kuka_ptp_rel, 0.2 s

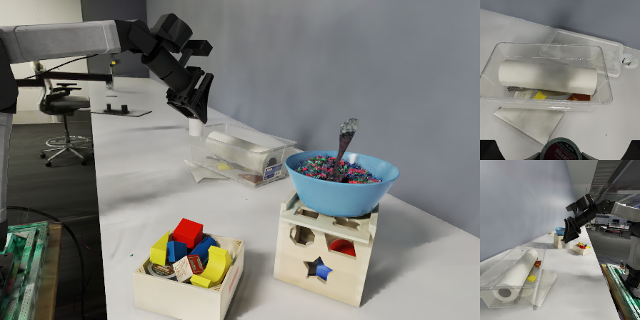R joints 13 102 111 -47 -8 -6, 456 126 204, 73 31 -61, 39 -92 0, 46. Camera 213 -621 361, 42 85 -32, 90 -43 5

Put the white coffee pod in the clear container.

PTP_REL {A1 0.01, A2 0.05, A3 0.11, A4 -0.07, A5 0.00, A6 0.00}
GRIP(1.5)
